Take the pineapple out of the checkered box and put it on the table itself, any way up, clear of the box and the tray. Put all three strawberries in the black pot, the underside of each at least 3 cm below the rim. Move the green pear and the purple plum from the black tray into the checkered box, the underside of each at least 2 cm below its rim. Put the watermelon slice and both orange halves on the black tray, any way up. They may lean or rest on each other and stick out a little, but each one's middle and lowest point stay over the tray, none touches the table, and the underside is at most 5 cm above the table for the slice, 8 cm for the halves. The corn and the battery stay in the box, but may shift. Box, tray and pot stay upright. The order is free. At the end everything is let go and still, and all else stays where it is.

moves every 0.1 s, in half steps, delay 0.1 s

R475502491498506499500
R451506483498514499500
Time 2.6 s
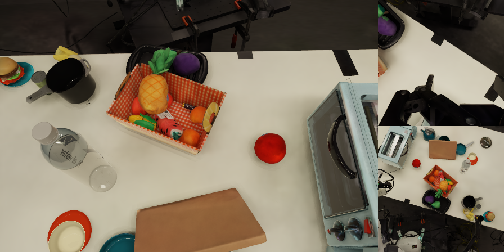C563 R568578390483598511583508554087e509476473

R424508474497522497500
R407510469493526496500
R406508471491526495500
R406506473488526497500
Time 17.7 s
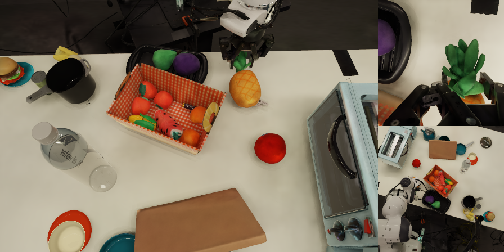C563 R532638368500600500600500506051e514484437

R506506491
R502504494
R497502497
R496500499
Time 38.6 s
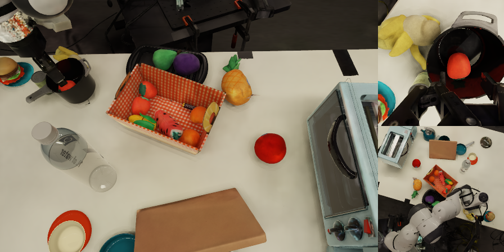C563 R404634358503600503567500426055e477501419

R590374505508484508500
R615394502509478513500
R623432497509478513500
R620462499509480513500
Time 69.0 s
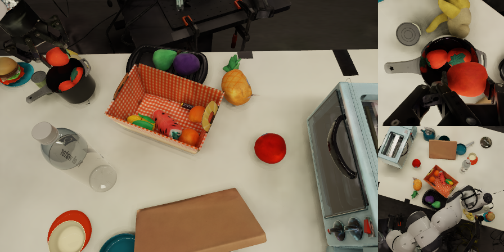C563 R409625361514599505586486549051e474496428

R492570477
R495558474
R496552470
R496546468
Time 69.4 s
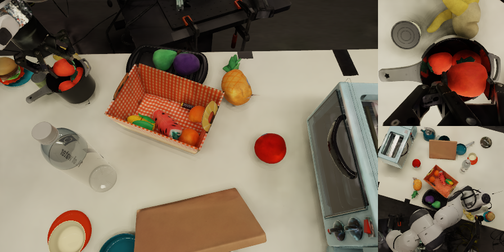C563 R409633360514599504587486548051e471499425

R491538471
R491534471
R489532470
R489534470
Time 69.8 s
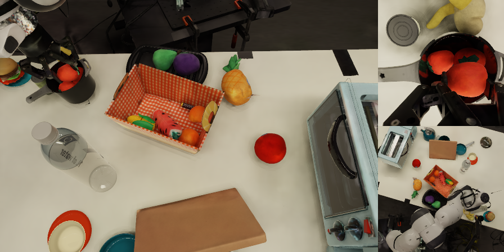C563 R410637359514599504586486548051e471501423

R491536471
R491536471
R491532473
R490526475
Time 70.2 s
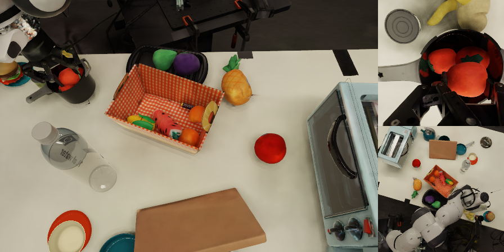C563 R411639358514599504586486549051e470503422

R490522477
R489520478
R489520478
R490518483
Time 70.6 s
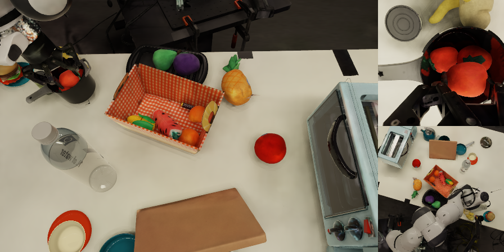C563 R410640356514599504586486549051e470504421

R492514490
R495508497
hold
hold
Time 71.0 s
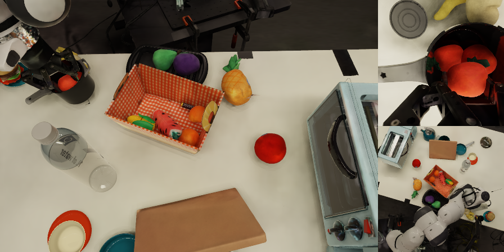C563 R409642355514599503587486548051e468506420

hold
R503500503
R503500503
R503500503
R503500503
R503500503
R503500503
R503500503
R503500503502500499514
R503500503502500499513
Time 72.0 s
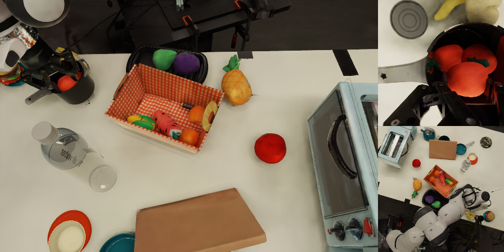C563 R409642354514599503587486548051e468506420

R503500503502500499513
R501500502502500501508
R498496499
R496492499
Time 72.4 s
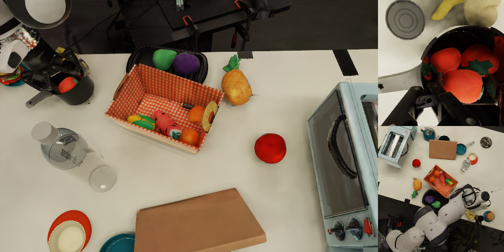C563 R410643355515599504587485547064e468506419

R496492499
R498492499
R498494501
R498494501
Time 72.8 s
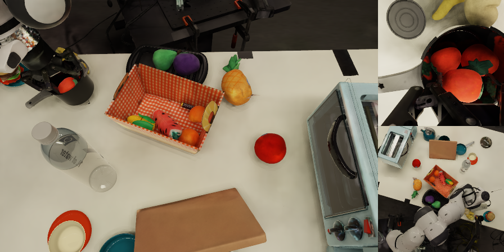C563 R409643354515599503587486547064e468506419

R499496504
R496470507
R494444509
R494414513500510500500
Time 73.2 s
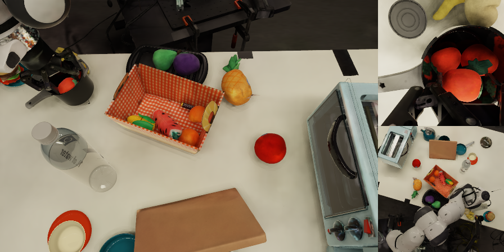C563 R409642355514599504587486547064e468506420

R496394515499522502500
R518400525501534502500
R544416537501544502500
R575450547503548503500
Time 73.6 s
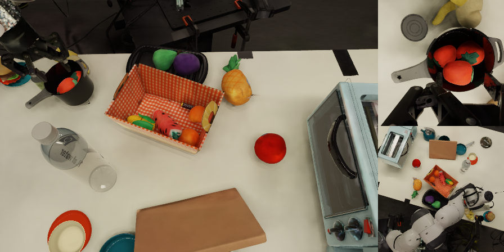C563 R407626355513599502593487534064e472499425

R595476554503550503500
R604492554503552505500
R602500554500554508500
R598500553497554510500
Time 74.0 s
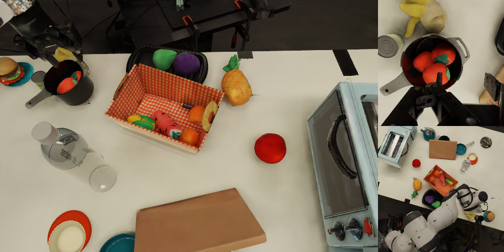C563 R418623360513599503598486511064e479492430

R595498554497554510500
R595496554497554510500
R593494554497554510500
R593494554497554510500
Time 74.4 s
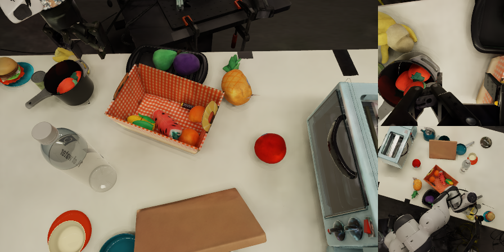C563 R434624366511599502597490480064e487485437

R591494553497554510500
R591494553497554510500
R589494553497552510500
R589494553495552509500
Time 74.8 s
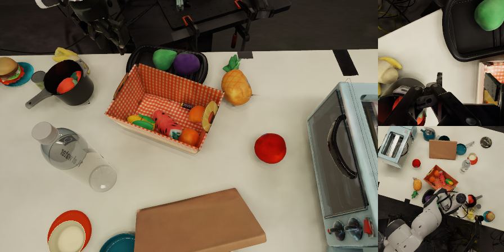C563 R447624372507600502588494454064e492481445

R590494551495552509500
R590494551495554509500
R587492546495552509500
R567492536494538507500
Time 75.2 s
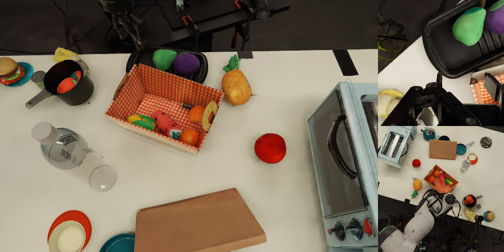C563 R460624378504600503573499431064e496478452

R558496532494532507500
R549500527493530504500
R545504524495528505500
R539506523495524505500
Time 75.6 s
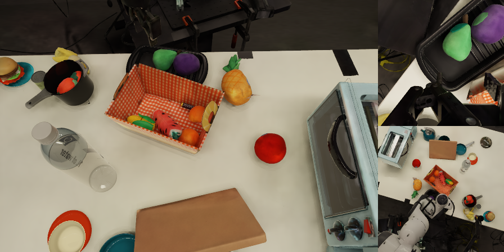C563 R467624382503600502562500421064e498477457

R529504516495514505500
R522508512493510504500
R516510510493508502500
R516514510495508503500
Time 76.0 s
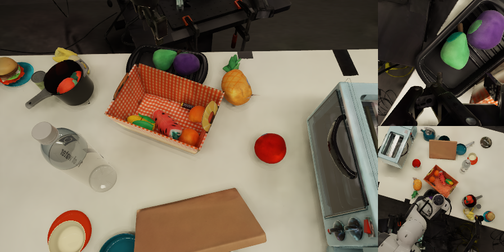C563 R471625384502600502555501416064e499477459

R516516508495508503500
R517516507495508503500
R517518507495508503500
R513516506495506503500
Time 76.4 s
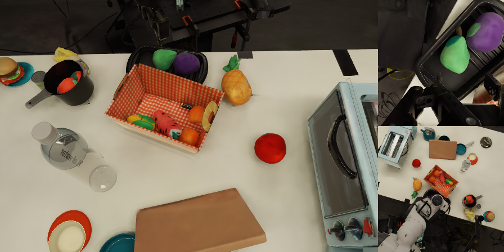C563 R473626385501600502550501414064e500477459

R509514505495504503500
R505512503
R503510503
R504510501
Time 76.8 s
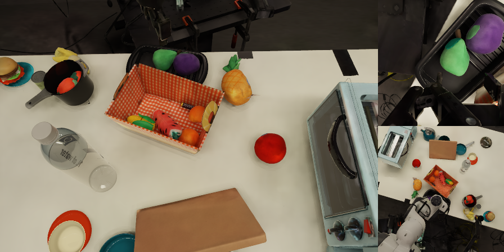C563 R473627385501600502549501413064e500477459

R504510501
R503508503
R501506502
hold
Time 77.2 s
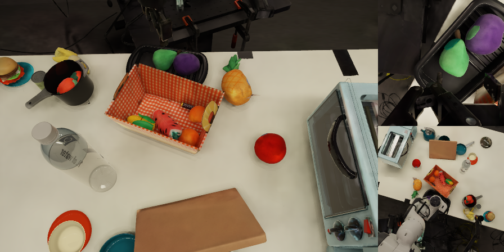C563 R474628385500600500549500413064e500477458

hold
hold
hold
R496530501500500500518
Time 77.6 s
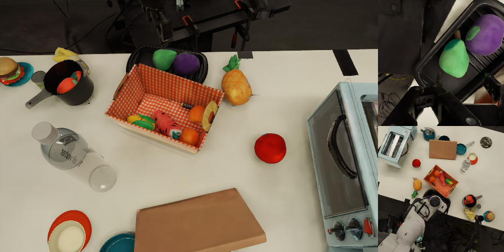C563 R474628385500600500549500413064e500477458

R496560501500502500518
R496562501502502501516
R498578501502502499506
R499580498
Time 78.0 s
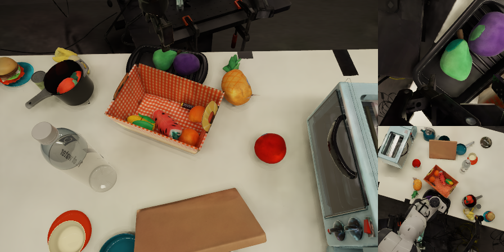C563 R473634386499600499549500413082e498478452

R500578494
R496560493
R492552490
R491544487
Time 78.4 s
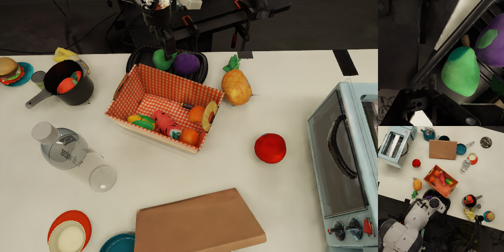C563 R474645387499600500548500412081e496483439

R491538487
R490534489
R490528489
R492524490
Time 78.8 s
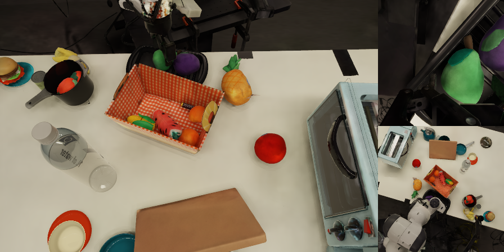C563 R474649387499600500548500412081e495485434

R492522490
R492522490
R492522492
R492520492
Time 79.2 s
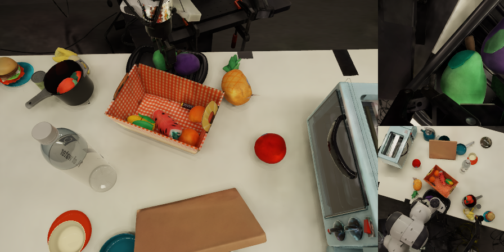C563 R474652386499600500548500412081e493487431

R492516492
R492510492
R492506492
R492504492
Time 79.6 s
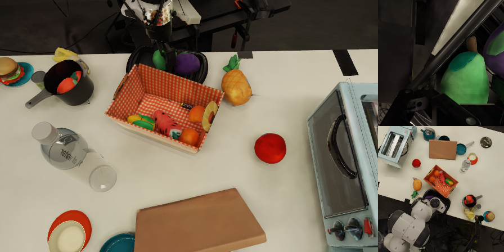C563 R474654386500600500548500412081e492489429

R492502492
R492502492
R493502494
R497502497
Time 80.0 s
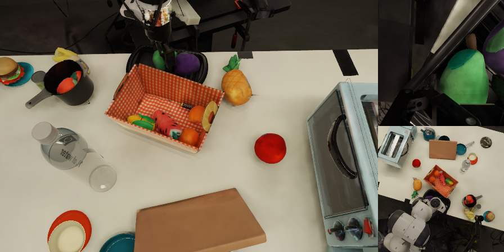C563 R474654386500600500548500412081e492489429

hold
hold
hold
hold
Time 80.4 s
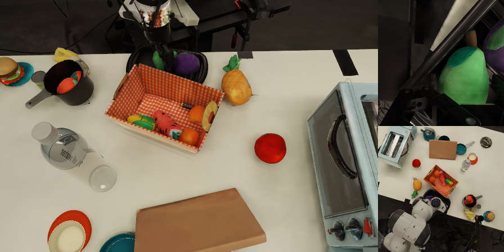C563 R473654385500600500548500412081e492489428

hold
R501498502502502501460
R501498502502502501460
R501498502502502501460
R502498501502502501460
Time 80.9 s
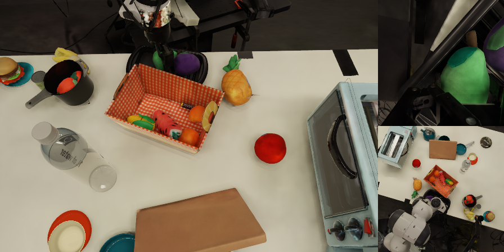C563 R473654385500600500548500412059e492489428

R502498501502502501460
R502498501500502500460
R502498501500502500460
hold
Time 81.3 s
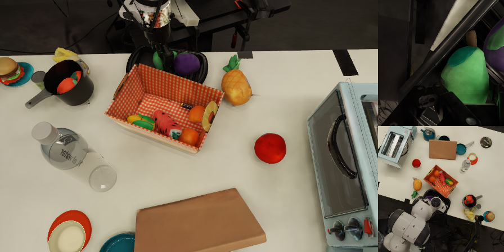C563 R473654385500600500548500412058e493489428

hold
hold
hold
R502470501
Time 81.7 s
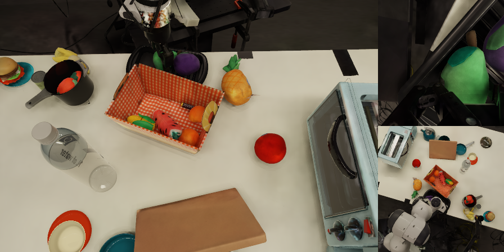C563 R473654385500600500548500412058e493489428

R502442501
R500408500501488498490
R502382501501478498490
R500374500502462499490
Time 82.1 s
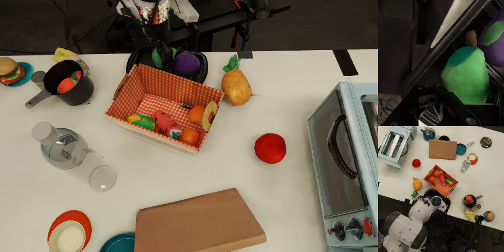C563 R473648384500600502549501413058e495486434

R499376502502452499490
R499386498502446499490
R494394490502442499490
R488404474504440499490
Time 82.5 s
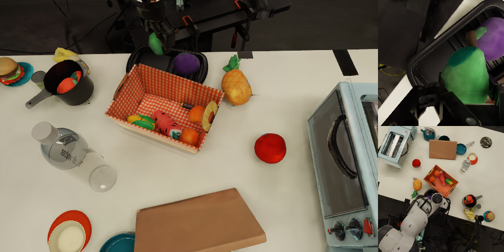C563 R474631383502600504566502425058e498479450

R480412458504438499490
R475428438506438502490
R471442424506438502490
R467464413508436502490
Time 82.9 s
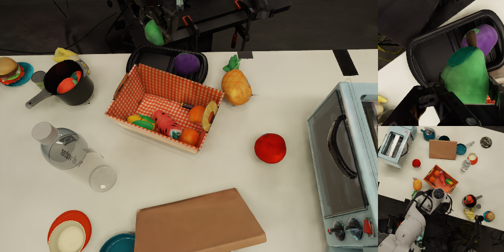C563 R474618377503600507584501447058e500477458

R465482406508436502490
R460504400510436503490
R459520396512438503490
R459540396512438503490
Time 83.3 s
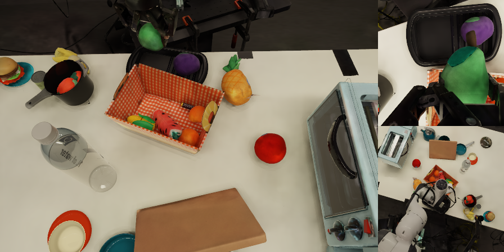C563 R472612365502600509596501474058e499478452

R461554399512438503490
R464574410510438503490
R466588418510436501490
R467600435510436501490
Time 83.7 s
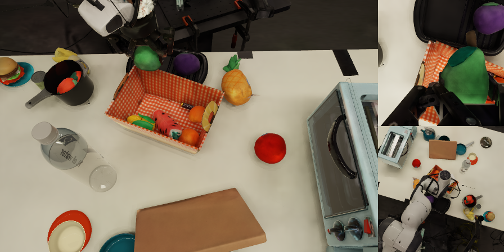C563 R470618351499599513600500506058e498484436

R469606446510436503490
R470610459508438502490
R470608463504442501490
R473586470500456500490
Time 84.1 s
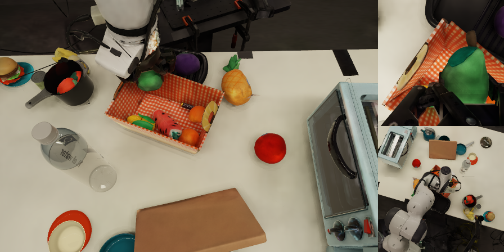C563 R469630347496598518595498530058e497490425

R474576474498470501490
R475564477497482503490
R477558479495486503490
R478552480495490503490
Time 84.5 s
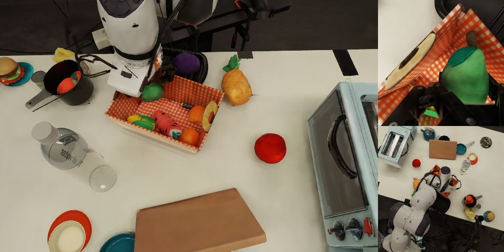C563 R469640346494598520591497541058e496496418

R478544480495490503490
R480540482495492503490
R480538482493492502490
R480538482493492502490
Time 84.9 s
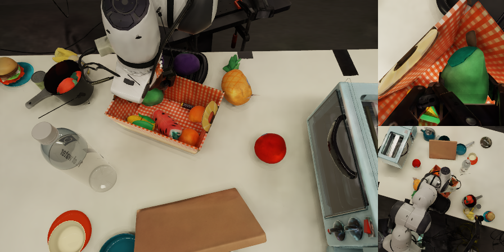C563 R468644346494598520591497542058e496498416

R481538485496492501490
R481538485496492501490
R482534483496492501490
R482528483493492502490
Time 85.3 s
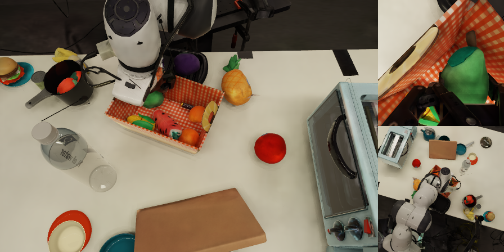C563 R468647346494598520591497542058e495500414

R482524483493492502490
R483520485494492500490
R483518485496492501490
R483518485496492501490
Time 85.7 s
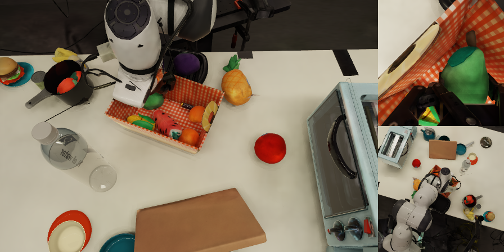C563 R468648345494598520590497543058e495500413

R485516488496494501490
R489512493
R495506497
hold
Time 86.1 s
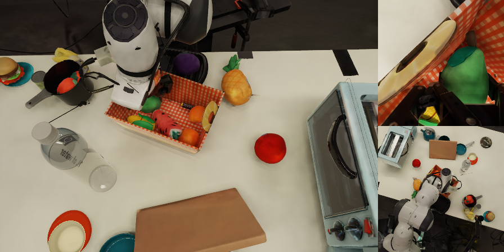C563 R466651344493598518589498545058e493502413

R502498499
R502496499
hold
hold
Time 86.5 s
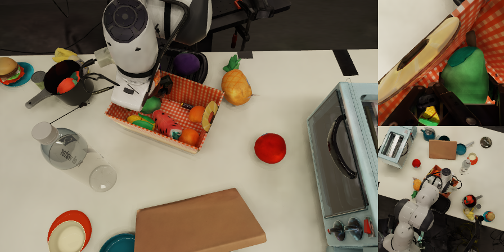C563 R466650343493598517589499546058e493502412

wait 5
R499498502500500500518
R499498502500500500518
R499498502500500500518
R499498502500500500513
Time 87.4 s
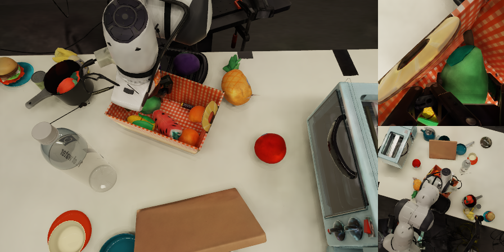C563 R466650343493598517589499546068e493502412

hold
hold
hold
hold
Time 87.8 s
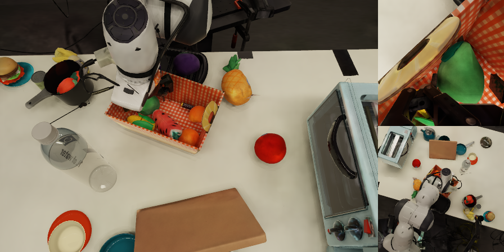C563 R466650343493598517589499546077e493502412

hold
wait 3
R502476501
R504452499
R507416496493500502500
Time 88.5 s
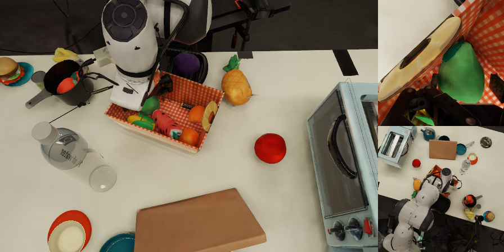C563 R465649342493598516589499545077e494500414

R509388496488498505500
R526370495477496510500
R541366494468496512500
R563390490463496513500
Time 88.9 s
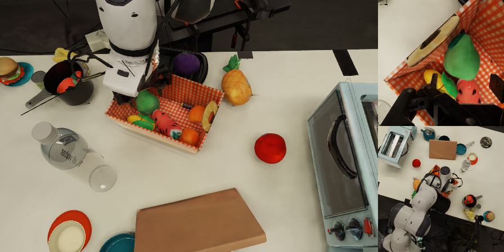C563 R467632338489599506588507547077e496493422

R573420488463498513500
R573448488468500510500
R550476497480502507500
R541494494482502506500
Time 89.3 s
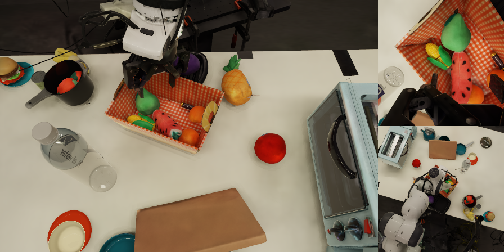C563 R476621335483598490586519548077e500486432

R534504488482502506500
R533508484482502504500
R535508486484502504500
R525508490489502503500
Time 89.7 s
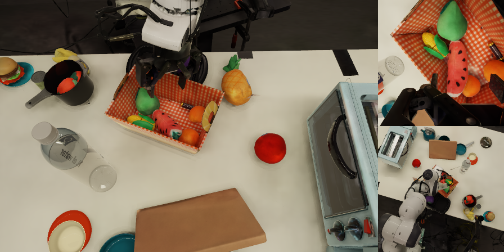C563 R482621333481596481585526546077e502485434

R515512491491502502500
R508518492494502500500
R505522489494502500500
R505526489493502502500
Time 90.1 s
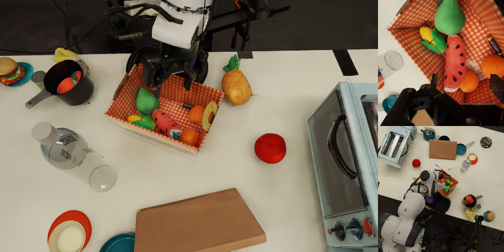C563 R484621332480596478584528546077e503485433

R507530487493502502500
R507530487494502500500
R507524489
R505518491
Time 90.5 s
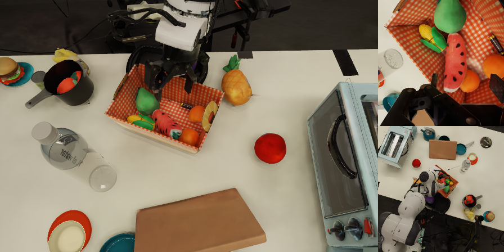C563 R484623331479595476584530546077e504486432

R502514492
R502512492
R502512492
R502510494
